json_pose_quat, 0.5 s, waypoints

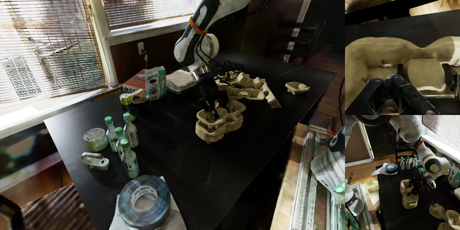R 392 -86 111, -68 26 -69, 36 93 -1, 58. Camera 199 506 540, 50 -64 -58, -80 -59 -4
{"arm": {"position": [0.392, -0.086, 0.111], "rotation": [0.391, -0.172, -0.902, -0.069], "gripper": 0.058}}

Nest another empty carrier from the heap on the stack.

{"arm": {"position": [0.394, -0.083, 0.066], "rotation": [0.392, -0.171, -0.901, -0.078], "gripper": 0.018}}
